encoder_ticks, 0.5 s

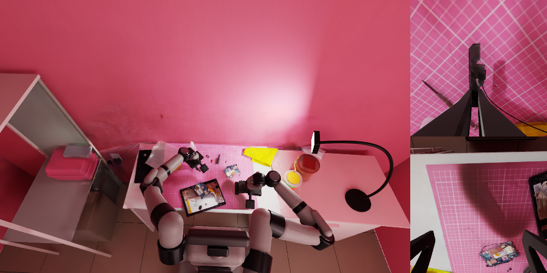R joints -4 72 -6 -143 -24 -50 -92, 310 -174 139, 2 2 -100, 1 100 2, 89. L joints -51 26 -60 -68 -34 -13 -69, 517 122 37, 1 1 -100, -71 71 0, 7. Camera -114 31 1275, 57 2 -82, 4 -100 0
2005,2867,1982,426,1774,1481,999,89,1466,2346,1367,1275,1662,1903,1257,7

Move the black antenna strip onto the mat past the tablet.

2005,2867,1982,426,1774,1481,999,89,1470,2343,1366,1273,1662,1903,1262,2
